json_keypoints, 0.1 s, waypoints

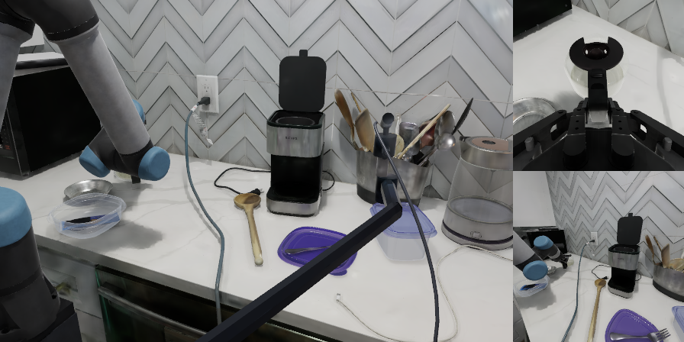R 566 191 85, 53 47 -71, 66 -75 0, 25. Camera -380 -649 544, 84 39 -37, 42 -91 0
{"arm": {"points": [502.4, 134.5, 169.4, 551.2, 207.5, 84.6, 581.1, 173.9, 84.8]}}

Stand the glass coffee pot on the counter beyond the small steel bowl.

{"arm": {"points": [500.8, 135.3, 165.9, 542.3, 215.9, 80.7, 585.9, 166.8, 80.9]}}
